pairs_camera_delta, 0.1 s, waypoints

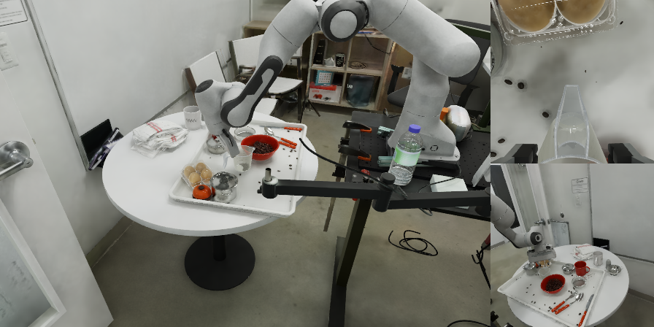R -61 -52 1227, 26 71 65, -41 -53 74, 51. Camera 770, 0 -82 -58

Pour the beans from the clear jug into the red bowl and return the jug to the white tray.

position x=-7 y=+11 z=+4 rotation rx=-0.5 ry=+0.9 rz=+0.9 grip=-1
